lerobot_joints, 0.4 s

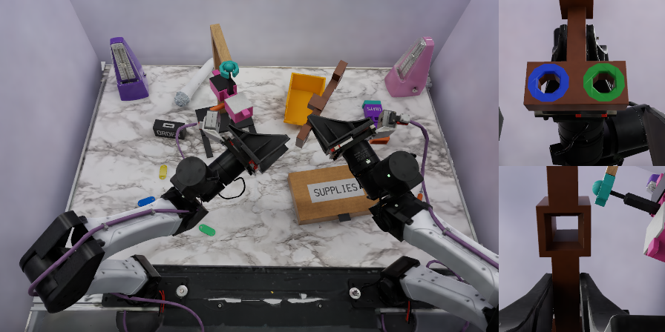R joints 34 53 31 37 3 73, 281 -85 339, 83 50 24, 34 -10 -94, 14. L joints -47 70 31 56 3 -79, 238 -12 316, 61 -74 28, -34 8 94, 83. Camera -175 60 936, 50 -1 -87, 0 -100 1
{"right_j1.pos": 33.7, "right_j2.pos": 53.4, "right_j3.pos": 31.3, "right_j4.pos": 37.0, "right_j5.pos": 3.1, "right_j6.pos": 73.5, "right_grip.pos": 17, "left_j1.pos": -46.8, "left_j2.pos": 70.1, "left_j3.pos": 31.3, "left_j4.pos": 56.4, "left_j5.pos": 3.3, "left_j6.pos": -79.2, "left_grip.pos": 99}

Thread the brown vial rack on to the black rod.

{"right_j1.pos": 33.7, "right_j2.pos": 53.4, "right_j3.pos": 31.3, "right_j4.pos": 37.0, "right_j5.pos": 3.1, "right_j6.pos": 73.6, "right_grip.pos": 0, "left_j1.pos": -49.5, "left_j2.pos": 73.7, "left_j3.pos": 33.7, "left_j4.pos": 58.1, "left_j5.pos": 0.8, "left_j6.pos": -78.3, "left_grip.pos": 100}
